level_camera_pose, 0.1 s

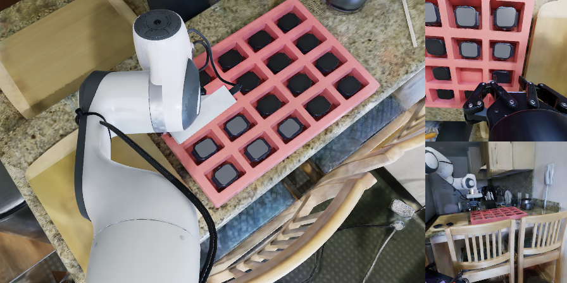R -71 788 340, 2 100 -4, -78 -1 -62, 65. Camera 848, 0 94 35, 100 0 0
R482697335502600496422499438065

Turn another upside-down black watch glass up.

R478694327512598487427500432065
